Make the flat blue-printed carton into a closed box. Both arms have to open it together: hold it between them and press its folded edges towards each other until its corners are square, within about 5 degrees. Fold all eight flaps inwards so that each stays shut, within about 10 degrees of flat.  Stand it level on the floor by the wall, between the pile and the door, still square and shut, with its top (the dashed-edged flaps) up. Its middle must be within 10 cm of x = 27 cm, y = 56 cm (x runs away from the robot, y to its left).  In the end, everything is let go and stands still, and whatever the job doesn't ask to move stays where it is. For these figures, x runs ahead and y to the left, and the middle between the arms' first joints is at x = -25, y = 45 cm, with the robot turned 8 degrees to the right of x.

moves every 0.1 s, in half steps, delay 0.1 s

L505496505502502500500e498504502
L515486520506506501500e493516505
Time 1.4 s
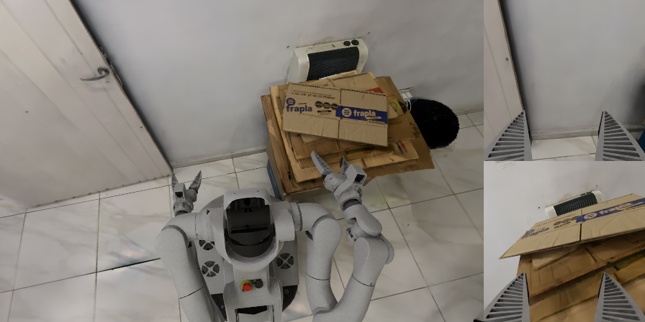C563 R580722372494538592596528495119e574736234 L430784380490536593599498511119e463731220

L532472542514510502500e486534512
L551454561523516503500e479552521
L567438573531522504500e470566533
L581422583535528505500e464578544
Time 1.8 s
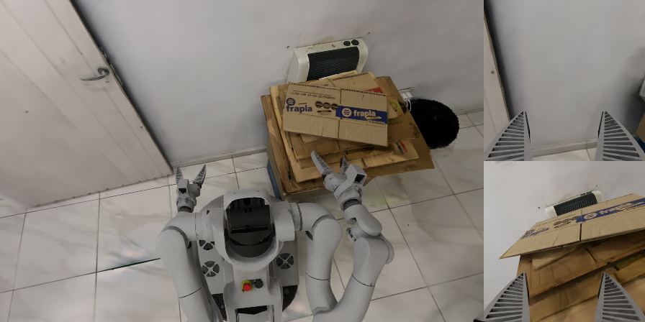C563 R580722372494538592596528495119e574736234 L438777389498525597600498503119e460739224

L597406585539532507500e458588557
L609390583546534510500e452592572
L618382576549536515500e446594587
L624378563551538519500e442592601
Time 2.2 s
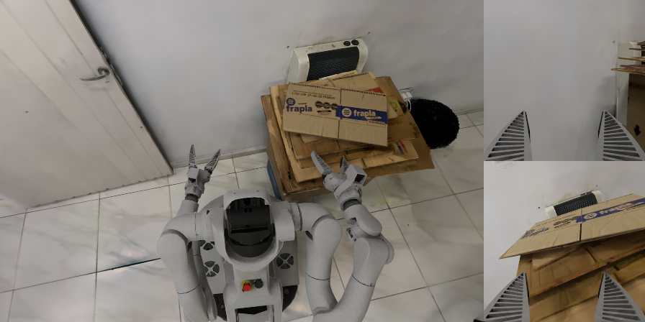C563 R580722372494538592596528495119e574736234 L459758405520498598598506480119e451755235

L628376548554540523500e438586616
L630380532555540529500e434576629
L626388518555540533500e431562641
L620402505555538535500e430548649
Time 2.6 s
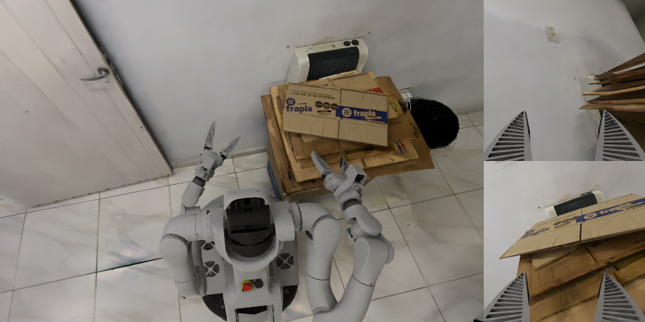C563 R580722372494538592596528495119e574736234 L485734413549470582586532461119e439771258

L609420497556536538500e431530651
L596438490555532543500e431512653
L579454491551528543500e432494649
L562468493549526544500e436478643
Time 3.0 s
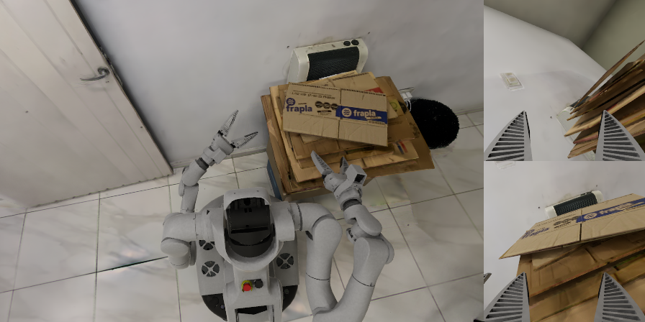C563 R580722372494538592596528495119e574736234 L507720412576461553562568461119e426776287

L544482498547520544500e440466634
L529488504544516542500e445456621
L516496510540514543500e451448608
L502498516536510539500e455444593
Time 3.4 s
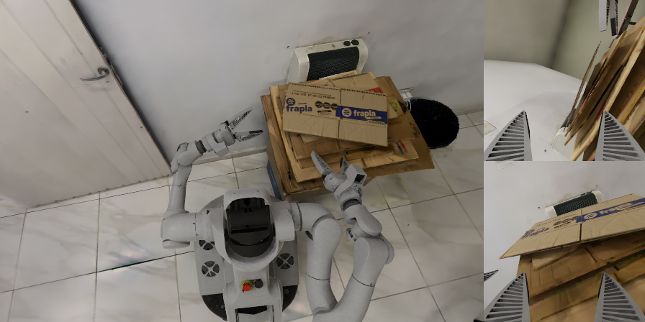C563 R580722372494538592596528495119e574736234 L516718411592474530533592479119e414769312

L493498519531506534500e460446576
L487502522526504529500e468450561
L487500520521502523500e475458548
L488500516517502518500e482468533
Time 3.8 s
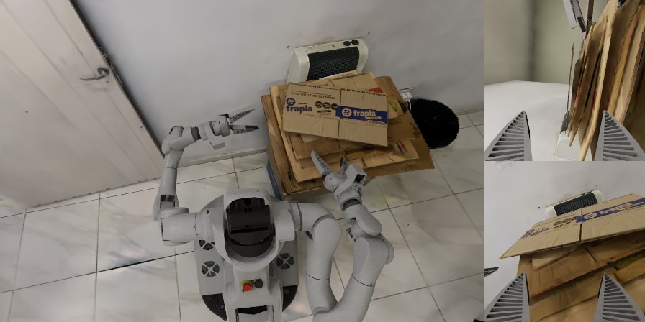C563 R580722372494538592596528495119e574736234 L515718414597490522511599497119e407760326

L491500509510500511500e489480520
L497500505505500505500e495492507
hold
hold
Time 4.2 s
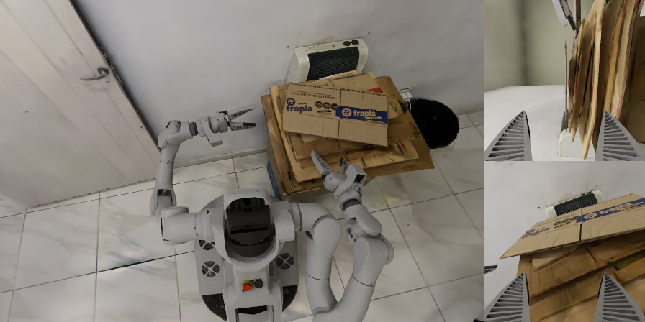C563 R580722372494538592596528495119e574736234 L513718415598494521505600503119e405756330

hold
hold
R502496500e504500501
R510482503504498497500e514500502
R519464503509494495500e529498506
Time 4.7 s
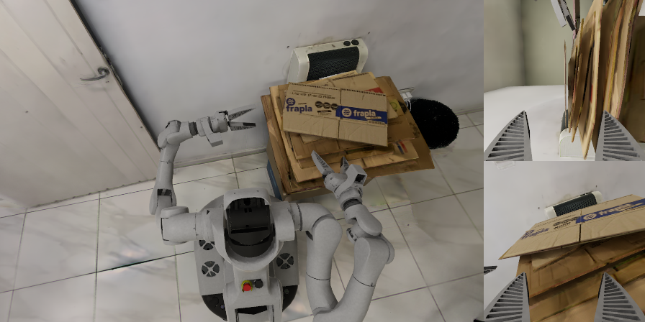C563 R581722372494537593596527495119e575736234 L514718416598495521505600503119e405756330

R529446506513492492500e544498510
R536430509515490490500e561494516
R542418512516486488500e574490522
R549414515518484487500e581488529
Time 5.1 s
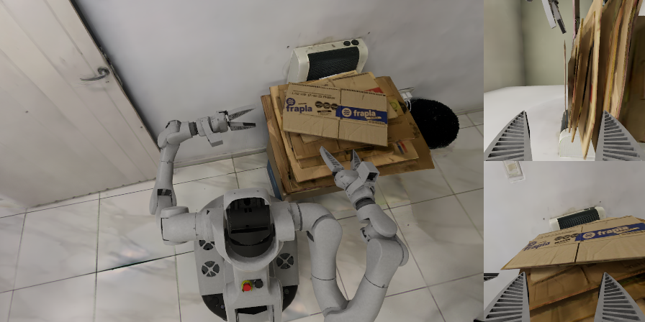C563 R588710373491529595598522503119e584736237 L514718416598495521505600503119e405756330

R551412521519484489500e584486538
R554416527517482490500e589480546
R557424534514482488500e592474553
R557434544511482490500e590472564
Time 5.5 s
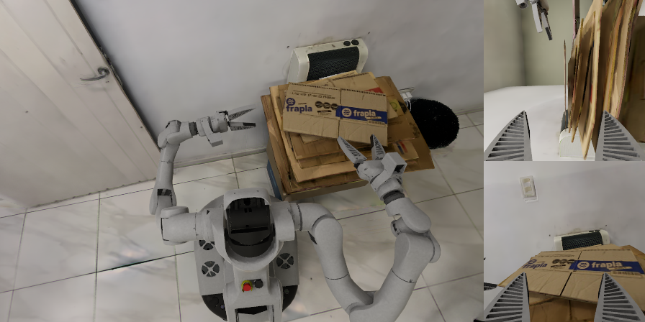C563 R600694377482519597598512516119e601733245 L514718416598495521505600503119e405756330

R554446553507480491500e587468572
R553462563505480489500e580464578
R548478570501482490500e572464583
R541494577495482491500e563464586
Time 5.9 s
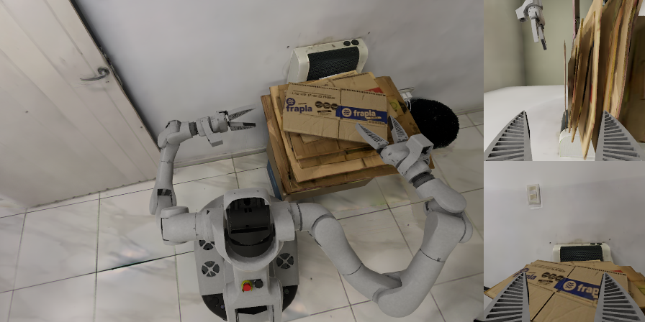C563 R613685388472517595596504528119e618727259 L514718416598495521505600503119e405756330

R534510580491482491500e555462589
R526524581489484492500e545466587
R521532578487486492500e534468582
R514538573487488492500e527470577
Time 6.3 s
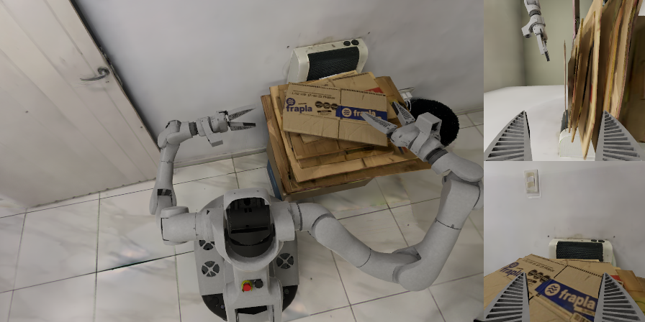C563 R622689404463525590593501538119e628720276 L514718416598495521505600503119e405756330

R509542563487488492500e518474570
R506540554487490492500e513476563
R502534542489492492500e509480551
R498526531491494493500e505484538
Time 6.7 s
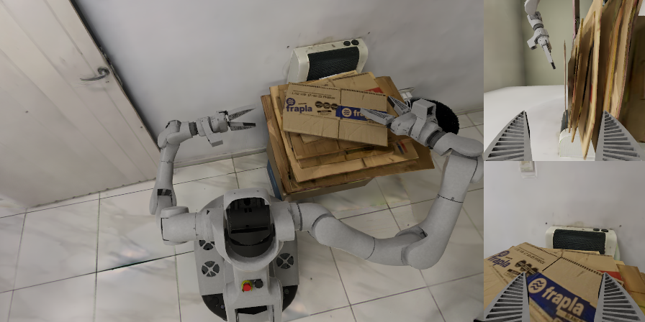C563 R625698415459536584590500544119e632715289 L514718416598495521505600503119e405756330

R499516518493496497500e503490522
R499508508e501496510
R500504502
R500504502
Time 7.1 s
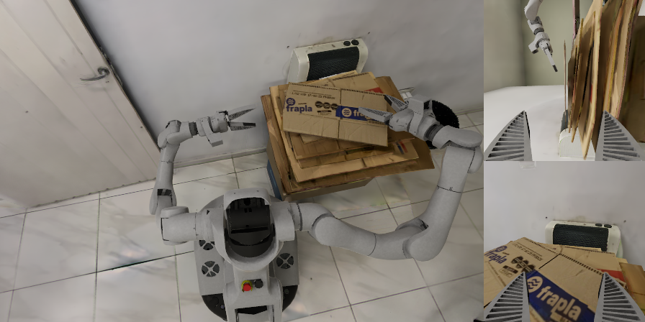C563 R625700418458540582589500546119e632713294 L514718416598495521505600503119e405756330

R500504502
hold
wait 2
L527500508500508500492
L557502516498514500492
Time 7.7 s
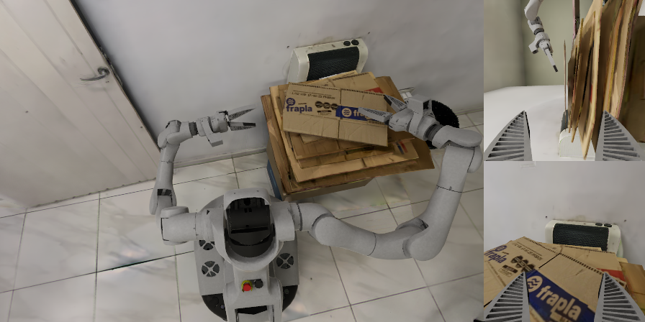C563 R625701419458540582589500546119e632713294 L515718416598495520504600503117e406755332

L547494518500512500484
L547490518502512498484
L559494520502516498484
L549488515502512498484
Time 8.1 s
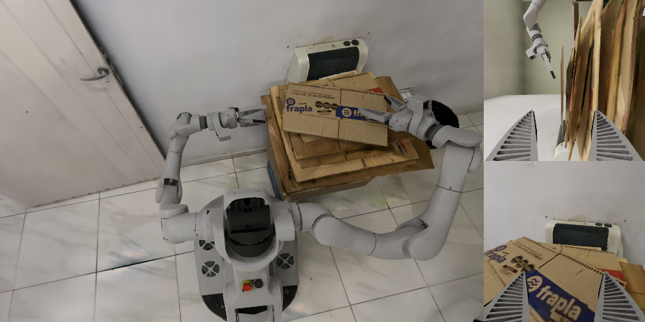C563 R625701419458540581589500546119e632713294 L526720419599496510504600501093e412751343

L549484517502512498484
L555492516500514500484
L549488515502512498484
L540484510502506498484
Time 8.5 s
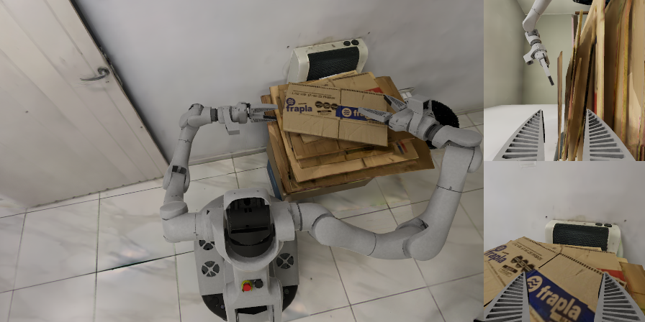C563 R625701419458540581589500546119e632713294 L537720422600496501504600501065e420744354

L536488501502502498484e514486516
L530490500500500498484e505492507
L521492503500500500488
L517494504500500500495
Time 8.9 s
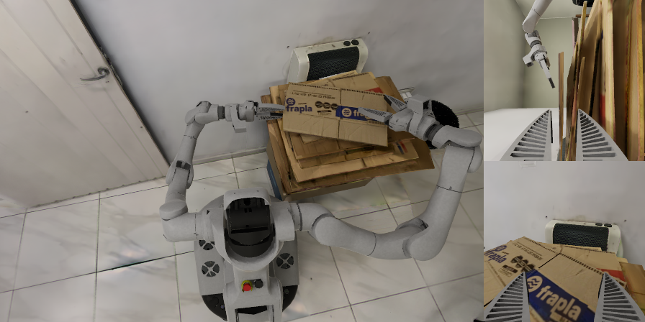C563 R625701419458540581589500546119e632713294 L544719422600496499504600502039e423741358

L515494504
L513494504
L510494503
L510494503
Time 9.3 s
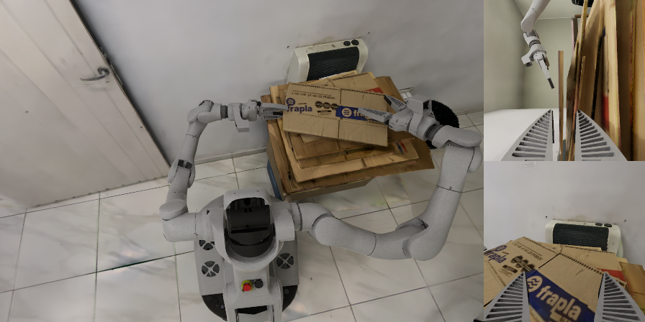C563 R625701419458540581589500546119e632713294 L547719422600496498504600502036e425740359

L510494503
L510494501e490492501
L506496501500498498492e488492502
L495498509500498500492
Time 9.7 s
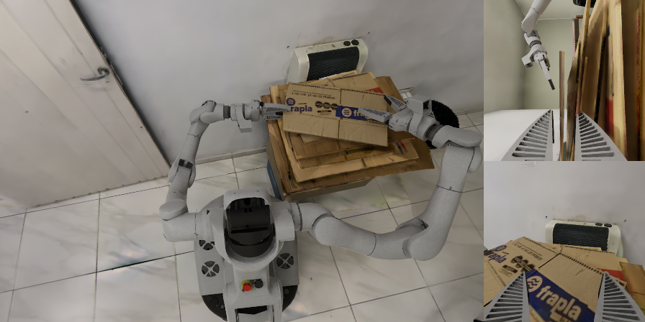C563 R625701419458540581589500546119e632713294 L549718422600495498505600502034e425740359

L497498505498498498484
L496494503500500498484
L496494503500500498487
L498498502500500500491
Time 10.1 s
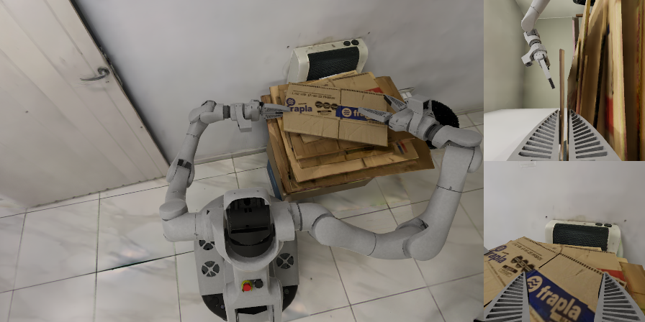C563 R625701419458540581589500546119e632713294 L549718422600495498505600502011e424739359

L498500502498498500493
hold
L498506502
L498504502
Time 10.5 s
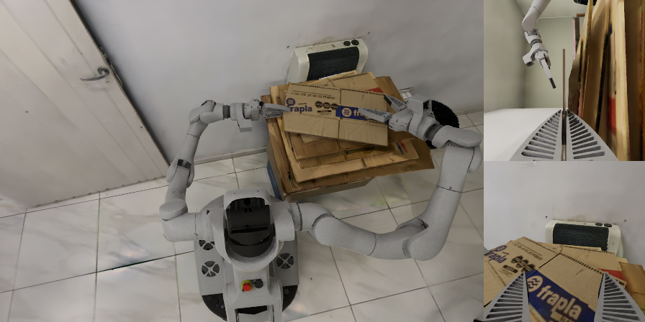C563 R625701419458540581589500546119e632713294 L549717422600495499505600502003e424739359

L498504502
L498504502
L498504502
L498504502
L498504502
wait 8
L498482502501500496497
L496462503503498490497
L467468499501488492497
L440480490499478494497
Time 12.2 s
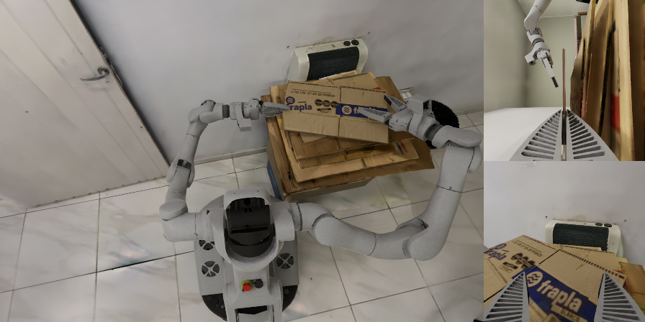C563 R625701419458540581589500546119e632713294 L547715423600493501507600503003e423741357

L438500489497478496497
L439506486495478497497
L432502488495474497497
L440504488496478499497
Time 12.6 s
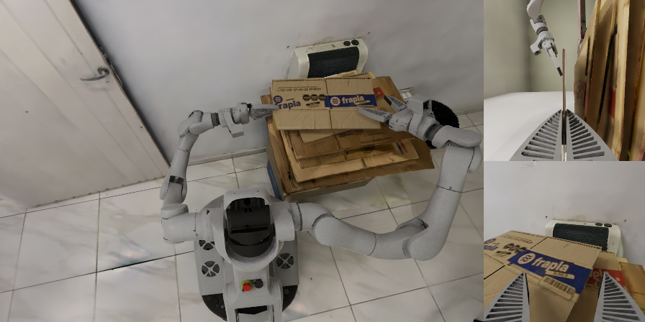C563 R625701419458540581589500546119e632713294 L534713422598490517509600504003e415753343

L448508487496480499497e465528428
L450504491498480498497
L456502490498484498497
L466498491498488498497
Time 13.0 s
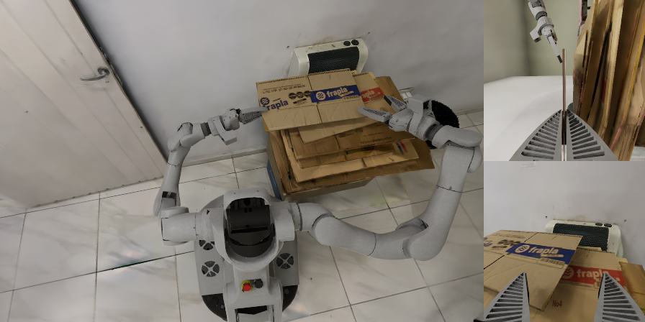C563 R625701419458540581589500546119e632713294 L523714420594491532509600503003e408759329

L475498493500490498497
L485506496500494500497
L493508497498498502497
L495506497
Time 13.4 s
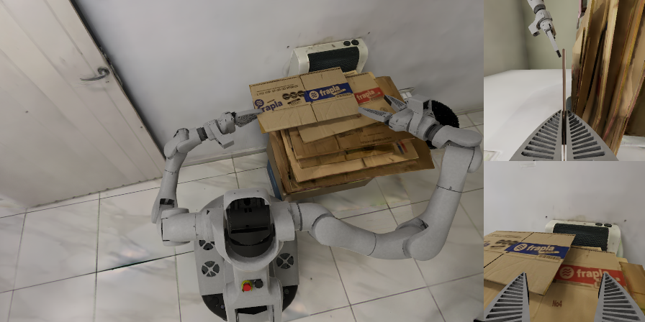C563 R625701419458540581589500546119e632713294 L519716420593492537508600503003e407761323

L497504496
L499502496500500500497
L497500496
L497504496500500502497
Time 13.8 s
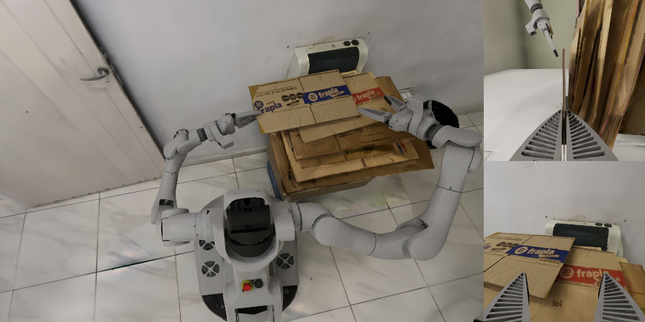C563 R625701419458540581589500546119e632713294 L519718420592493537506600502003e406761322

L497506496
L500504498
hold
hold
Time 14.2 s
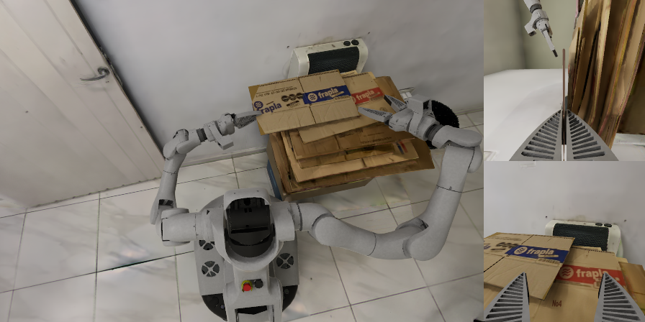C563 R625701419458540581589500546119e632713294 L518719420593494537506600502003e406761322

hold
R497504510500500502460 L500502498500500502527
R495506521498498502460 L500502498500500502527
R492502527499498504460 L500498498500500500518
R490506528499498504475 L500496498
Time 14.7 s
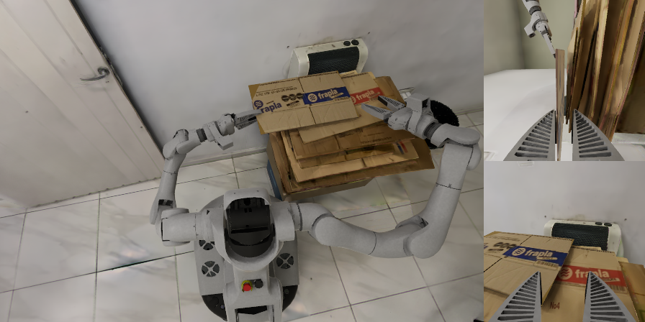C563 R625702421458540581589501546070e632713296 L518719419593495537505600502028e405761322

R490504528499496504486
R493500519
R490502518498498502488 L496494501499506504511
R491506523496498503488e500484512 L494490499497514510511
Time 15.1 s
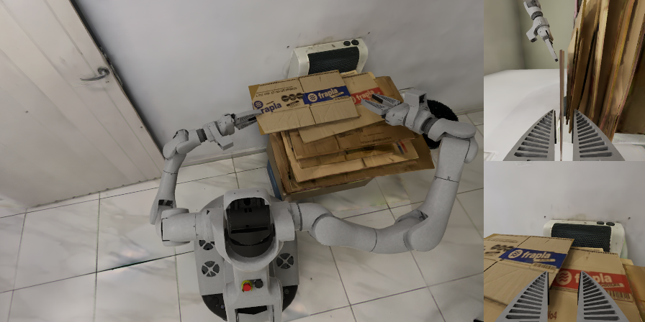C563 R624703426456541580588503547046e632712300 L518719419593495537505600501031e405760322

R490508528497498505494e500482516 L492486499498520512506
R494508517 L492486503501512508500
R494504517498498502488 L491486505501510508512
R491504523499498504488 L493488497497516510512
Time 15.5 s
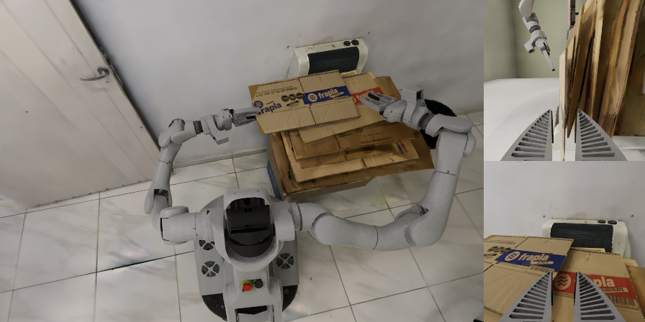C563 R623704431454541579588506548030e632709303 L518718419597503526497600498044e401750332

R488508528499496504495 L490482501498518512506
R492502517 L492482503501512508500
R492502515498498502475 L497484507503504508521
R491506521496498503475 L504490501499500510521
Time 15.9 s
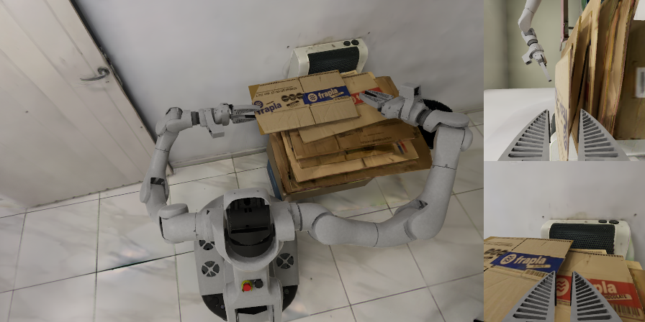C563 R622706435453541578587508549015e632708307 L517717419598510518491600498054e399743339

R490508526497496505495 L505490503497500510511
R490508528 L507490503497500510500
R492508527498498502500 L505488503499500510500e484456516
R493506525498498502500 L504488501499500510500e482452515
